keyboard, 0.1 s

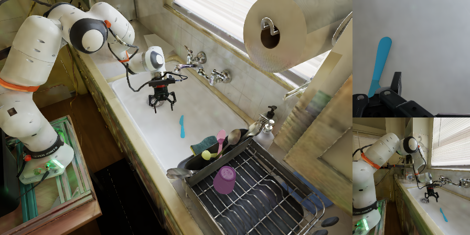R -66 821 750, 14 74 -65, -98 4 -17, 88. Camera 934, 0 76 65, 100 0 0

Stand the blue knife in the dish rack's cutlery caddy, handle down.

> d10 f3 w10 k1 q1
